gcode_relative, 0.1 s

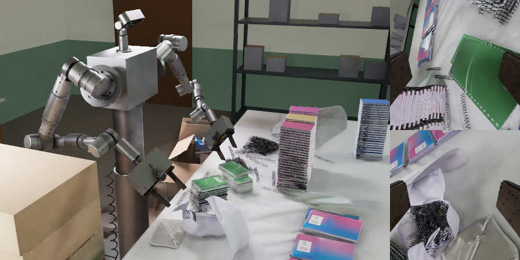R 370 -449 200, 78 0 -63, -32 -86 -40, 78. L 400 114 142, 59 -68 -44, -61 -1 -79, 78. Camera 890 -1678 922, -32 88 -34, 94 34 0

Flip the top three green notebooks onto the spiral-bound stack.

T1 G91 G1 X0.0 Y0.0 Z0.0 A0.0 B0.0 C0.0 S77.0
T2 G91 G1 X-9.5 Y9.3 Z1.1 A0.0 B-5.6 C-5.2 S77.7
